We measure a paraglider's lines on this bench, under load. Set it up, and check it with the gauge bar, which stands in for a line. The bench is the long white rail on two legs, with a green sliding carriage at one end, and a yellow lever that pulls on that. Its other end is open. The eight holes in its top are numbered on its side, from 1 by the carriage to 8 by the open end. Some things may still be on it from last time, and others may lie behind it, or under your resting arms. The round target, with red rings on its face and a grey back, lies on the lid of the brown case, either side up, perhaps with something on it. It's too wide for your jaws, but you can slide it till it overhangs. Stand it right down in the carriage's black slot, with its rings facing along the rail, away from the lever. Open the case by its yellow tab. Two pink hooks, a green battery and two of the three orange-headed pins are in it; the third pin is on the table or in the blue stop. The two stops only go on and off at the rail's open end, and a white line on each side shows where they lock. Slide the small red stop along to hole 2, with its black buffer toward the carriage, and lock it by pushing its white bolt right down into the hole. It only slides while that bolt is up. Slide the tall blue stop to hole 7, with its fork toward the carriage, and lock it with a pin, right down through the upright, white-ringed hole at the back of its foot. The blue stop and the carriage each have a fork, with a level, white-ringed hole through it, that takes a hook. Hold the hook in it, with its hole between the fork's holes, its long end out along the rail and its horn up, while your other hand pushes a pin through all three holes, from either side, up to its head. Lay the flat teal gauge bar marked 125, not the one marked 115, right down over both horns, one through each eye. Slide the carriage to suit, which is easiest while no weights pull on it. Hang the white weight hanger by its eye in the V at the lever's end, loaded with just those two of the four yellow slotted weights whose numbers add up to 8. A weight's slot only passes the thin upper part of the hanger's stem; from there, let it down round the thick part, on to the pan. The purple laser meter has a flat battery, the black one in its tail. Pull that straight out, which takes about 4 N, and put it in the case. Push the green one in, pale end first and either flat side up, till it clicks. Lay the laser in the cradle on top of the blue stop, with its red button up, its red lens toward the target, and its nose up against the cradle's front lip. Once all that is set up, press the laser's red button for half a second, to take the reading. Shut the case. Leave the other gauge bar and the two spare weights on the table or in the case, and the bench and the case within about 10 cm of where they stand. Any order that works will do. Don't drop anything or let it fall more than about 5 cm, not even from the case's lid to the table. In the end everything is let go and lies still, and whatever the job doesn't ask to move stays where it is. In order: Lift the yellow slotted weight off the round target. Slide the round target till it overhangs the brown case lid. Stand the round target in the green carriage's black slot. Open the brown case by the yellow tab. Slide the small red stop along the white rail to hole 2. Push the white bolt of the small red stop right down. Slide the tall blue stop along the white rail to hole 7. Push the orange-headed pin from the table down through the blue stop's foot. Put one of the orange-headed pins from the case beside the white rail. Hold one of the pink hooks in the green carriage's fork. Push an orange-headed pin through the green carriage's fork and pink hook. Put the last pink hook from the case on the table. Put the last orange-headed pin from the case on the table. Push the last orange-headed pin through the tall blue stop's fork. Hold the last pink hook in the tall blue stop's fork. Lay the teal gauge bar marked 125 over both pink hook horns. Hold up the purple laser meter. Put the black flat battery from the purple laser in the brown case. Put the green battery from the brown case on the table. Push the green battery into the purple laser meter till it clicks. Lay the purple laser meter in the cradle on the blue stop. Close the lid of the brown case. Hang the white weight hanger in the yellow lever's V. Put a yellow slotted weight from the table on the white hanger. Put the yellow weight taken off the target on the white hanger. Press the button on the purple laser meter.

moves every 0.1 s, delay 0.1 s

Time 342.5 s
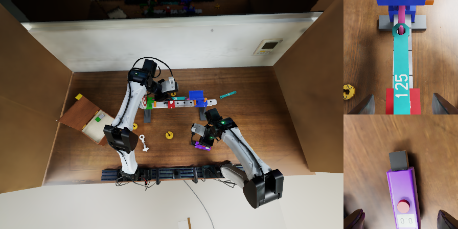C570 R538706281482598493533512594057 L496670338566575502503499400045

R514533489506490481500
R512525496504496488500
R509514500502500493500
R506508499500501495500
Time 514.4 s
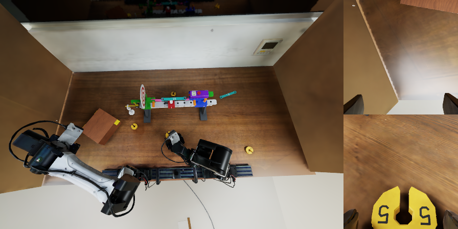C570 R490729296449550570581502558067 L376660272453585524578552466062

R501500503
R501500503
R501500502
hold
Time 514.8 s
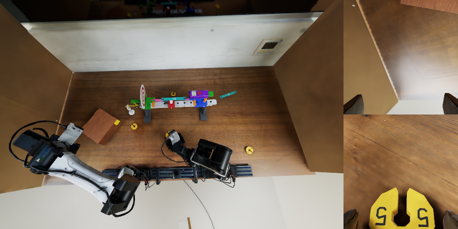C570 R490728296449550570581502558067 L376660272453585524578552466062

hold
hold
hold
R501501500500500500469
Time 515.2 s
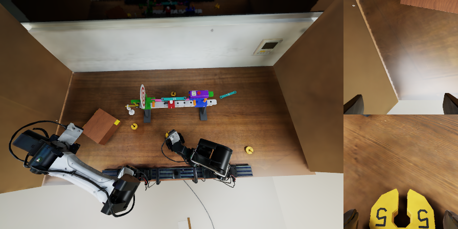C570 R490728296448550569581502559067 L376660272453585524578552466062

R501501500500500500469
R501501500500500500485
R501501499500500500488
R502501499500500500488
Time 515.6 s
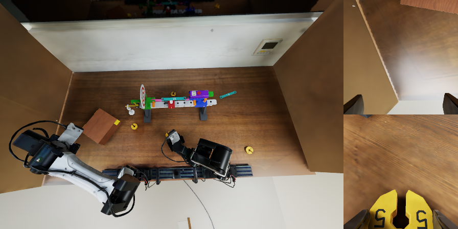C570 R490728297448550569581502559049 L376660272453585524578552466062

R502501499500500499488
R502501499
R502501499
R502501499
R502501499
R502501499
R502501499
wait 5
R501495500
R501489500
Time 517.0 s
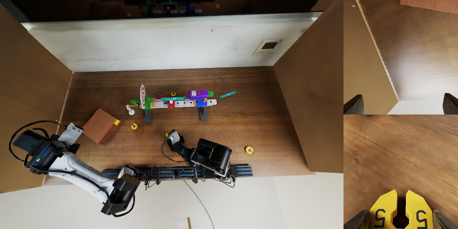C570 R490728296448550569581502559049 L376660272453585524578552466062

R486477506502496499490
R470466512504493499490
R446461522508487500490
R427457530511482502490
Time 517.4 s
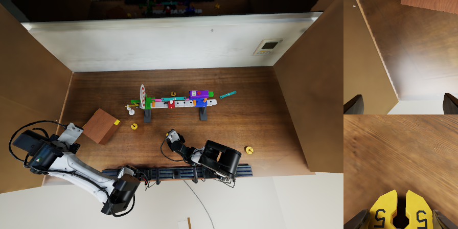C570 R488726297450557566577495563049 L376660272453585525578553466062

R418458536511484503490
R420469535508486500490
R424475534504495501490
R425475535502503504490
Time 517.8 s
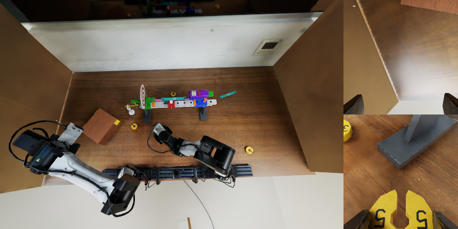C570 R465720308444556562568488572049 L376660272453585525578553466062

R429474534500512508490
R434474532499520510490
R440474524499526513490
R444472521500531516490
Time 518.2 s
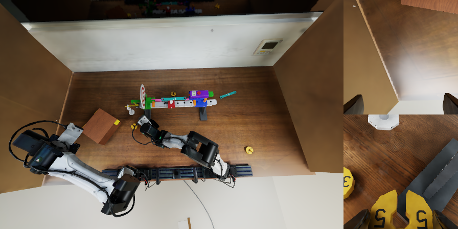C570 R446719318454560566577488563049 L376660272453585525578553466062

R451470519502533518490
R456468518504533520490
R469470520506526518490
R479473522506518516490
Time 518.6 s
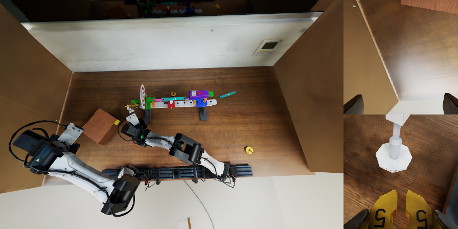C570 R433717322470557576591495540049 L376660272453585525578553466062

R489477517505512512490
R492481512504508509490
R493483509504506508490
R492484509504504507490
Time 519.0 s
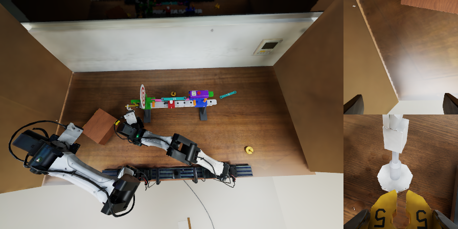C570 R432715324472555579594498534049 L376660272453585525578553466062

R492484508504504507490
R492485508503504507490
R494487506503503506490
R496490504502502504490
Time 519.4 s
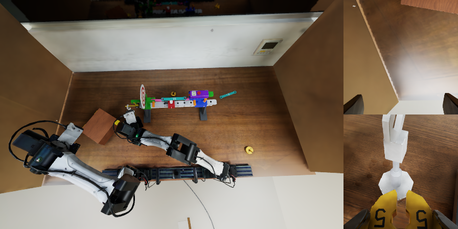C570 R431713325472552581595500532049 L376660272453585525578553466062

R498495502
R499498501
hold
R500502500
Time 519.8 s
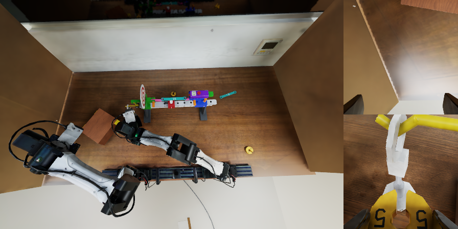C570 R430711326472550582595503531049 L376660272453585525578553466062

hold
hold
hold
hold
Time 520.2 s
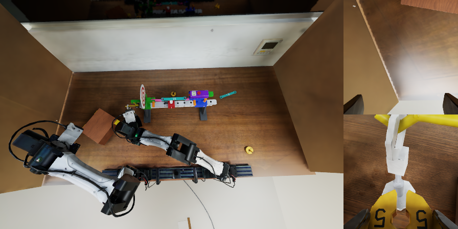C570 R430711326472550582595502531049 L376660272453585525578553466062

hold
R498498501500499501490
R496496502500499502490
R495496504
R494496506
R496499505
R498501503
R499503501
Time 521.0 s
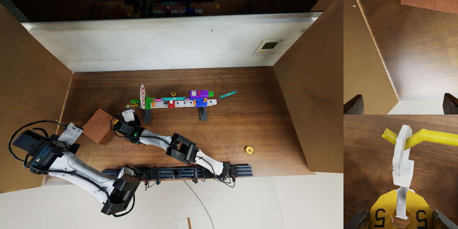C570 R428709327471549582595505530049 L376660272453585525578553466062

R499503500
R499502500
hold
hold
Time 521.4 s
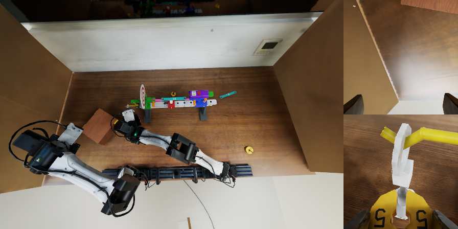C570 R428710328471549582595504531049 L376660272453585525578553466062

hold
hold
hold
hold
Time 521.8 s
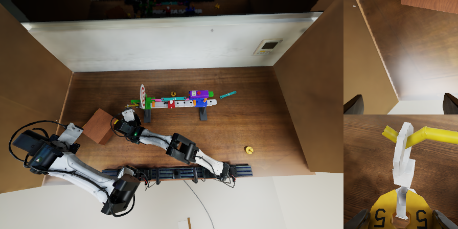C570 R428710328471550582595504532048 L376660272453585525578553466062

hold
R501501501
R501501503499501501490
R500501505
R499501508
R499500506
R498499506
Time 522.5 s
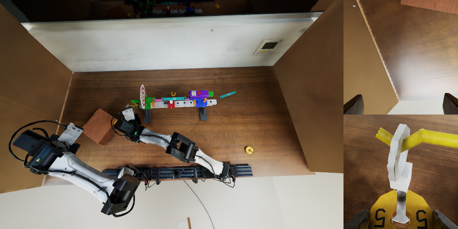C570 R428711330471550582595504531048 L376660272453585525578553466062

R497498506
R497498505
R497498506
R497498507
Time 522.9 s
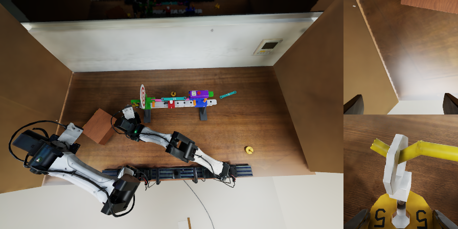C570 R428710331471550582595505531048 L376660272453585525578553466062

R497498505
R497498506
R497499506
R497499505
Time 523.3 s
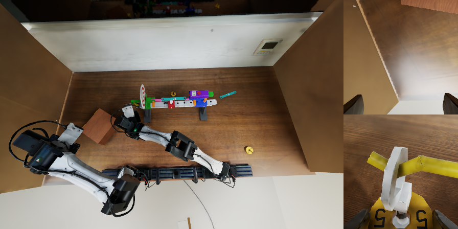C570 R427710334471550582595505531048 L376660272453585525578553466062

R498499505
R498498504
R498498502
R499498501
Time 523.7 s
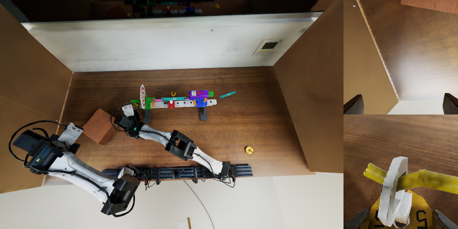C570 R427710335471550582595505531048 L376660272453585525578553466062

R499498500
R499498499
hold
hold
R499498500
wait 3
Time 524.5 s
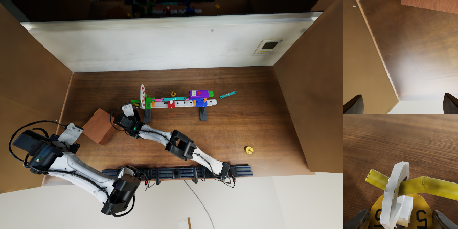C570 R426710335471550581595505531048 L376660272453585525578553466062

hold
R500502500
R500503500
R500506500
R500509500
R500509500
R500511499
R501512499
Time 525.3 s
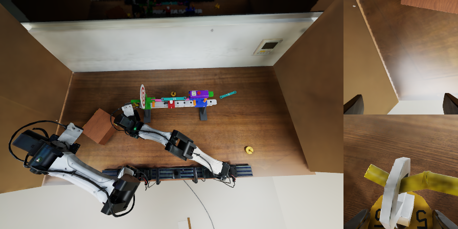C570 R426711335471550581595505531048 L376660272453585525578553466062

R501511499
R502514499500501498490
R502516498
R502515499
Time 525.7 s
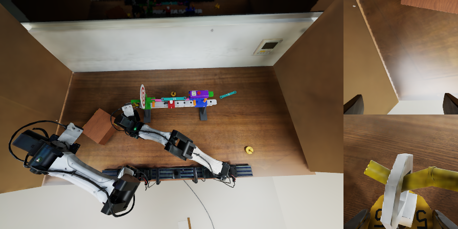C570 R426713336471550581595505531048 L376660272453585525578553466062

R503512500
R502509500
R502508500
R504511499
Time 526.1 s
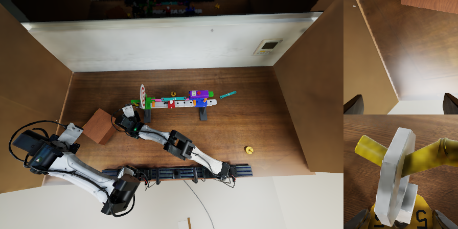C570 R426715336471550582595506531048 L376660272453585525578553466062

R504512499
R504510499
R505510499
R505510499
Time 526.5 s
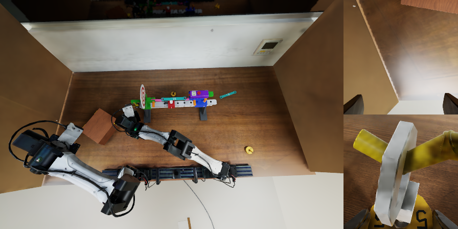C570 R425716336470550582595506531048 L376660272453585525578553466062

R505509499
R505509499
R505510499
R505508499
R503505500
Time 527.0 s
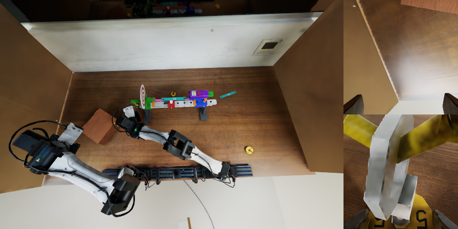C570 R426718336472550582595505530048 L376660272453585525578553466062

R502501500
hold
hold
hold
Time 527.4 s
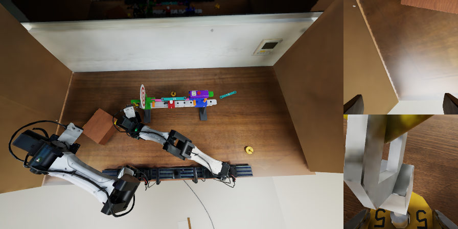C570 R427718336472550582595504530048 L376660272453585525578553466062

R499498501
R499500500
R499501500
R499503500
R500505500
R500505500
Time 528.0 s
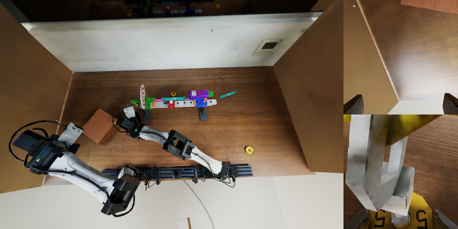C570 R426718336472549582595505530048 L376660272453585525578553466062

R501506500
R501505500
R501504500
R500504500
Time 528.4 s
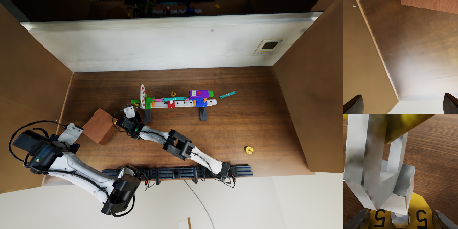C570 R427719336472550582595505530048 L376660272453585525578553466062

R500504500
R500504499
R500503499
R500503500
R500503500
R500503500
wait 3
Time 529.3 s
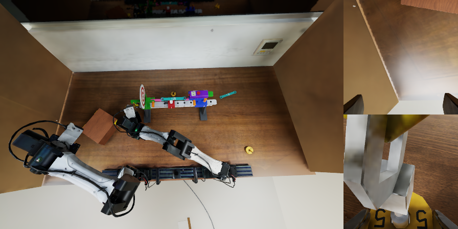C570 R427719336472550582595504530048 L376660272453585525578553466062

R500501500500500500516
R500501500500500500516
R500500500500500500511
hold
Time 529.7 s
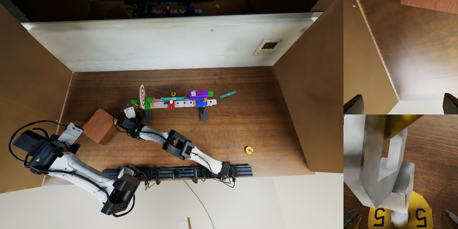C570 R427719336472550582595504530063 L376660272453585525578553466062

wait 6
R501496493
R502493486
R509486475498497501500
R513477464495493502500
R512469468491486507500
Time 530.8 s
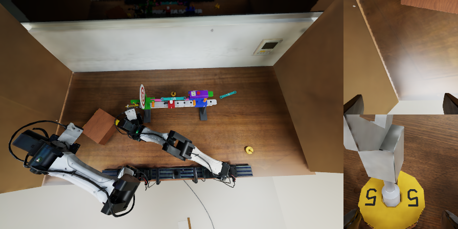C570 R432724331475554581595500530063 L376660272453585525578553466062

R506458475489481513500
R507461472489474514500
R512473467490470511500
R516492453499471502500
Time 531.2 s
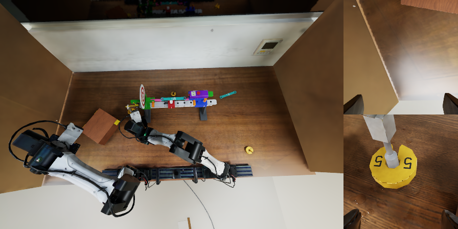C570 R437716322454556569587516546063 L376660272453585525578553466062

R514503439508472497500
R506510444513477494500
R496513452515481492500
R490504477511488495500
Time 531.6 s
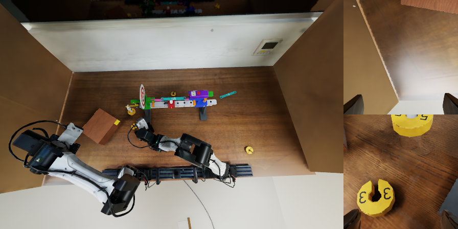C570 R440721307440551562575509565063 L376660272453585525578553466062

R492505495507493496500
R497509501503497496500
R497504501502498497500
R495495501
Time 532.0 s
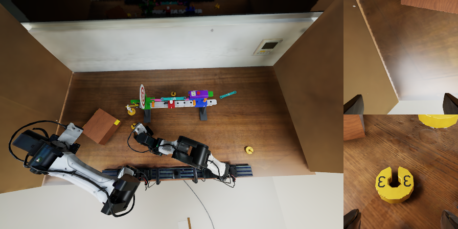C570 R440725306439551561572503569063 L376660272453585525578553466062

R495492501
R495492501
R495493501
R496494501
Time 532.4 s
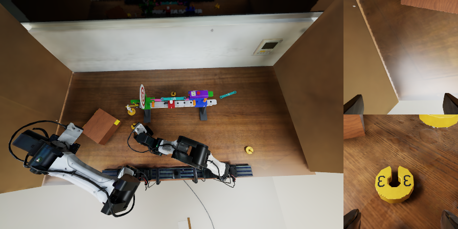C570 R439724306439550561572502569063 L376660272453585525578553466062

R497495500
R499497500
R499497500
R499497500
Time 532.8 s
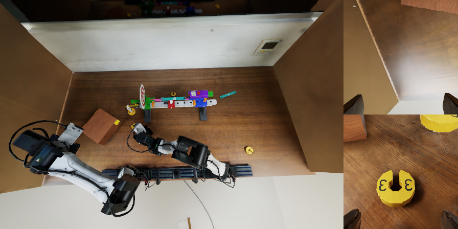C570 R438723306439550561571502570063 L376660272453585525578553466062

R499497499
R499497499
R499498500
R499498500
R499498499
R499498499
R499498500
R500498500
R499498500
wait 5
R494504505500497501500
R489508509500494501500
R487511508500493500500
R491522508500494497500
R494528505499495496500
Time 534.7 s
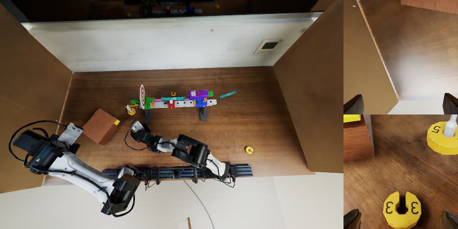C570 R434720309434547559569504573063 L376660272453585525578553466062

R495527503499496496500
R497522502499498497500
R497520502500499497500
R498521503500499497500
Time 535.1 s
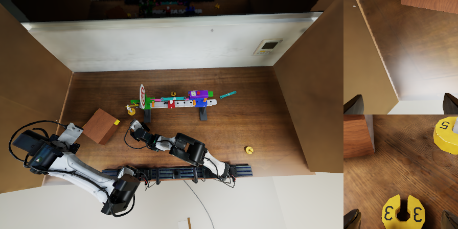C570 R432723310433548557566504575063 L376660272453585525578553466062

R498524504500499497500
R498525505499499496500
R499523504499500496500
R501520502499500497500
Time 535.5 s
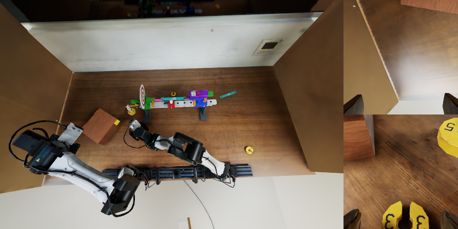C570 R430724312433547557566504575063 L376660272453585525578553466062

R503520500499500497500
R504521500499500496500
R504521500499500496500
R504520500499500496500
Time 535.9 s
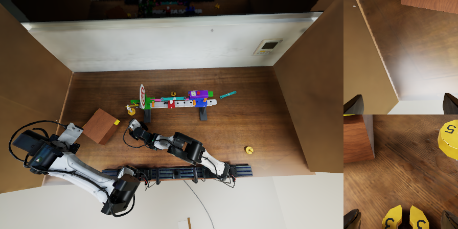C570 R430725312433547557566504575063 L376660272453585525578553466062

R504517500499500497500
R503509500
R502503500
hold
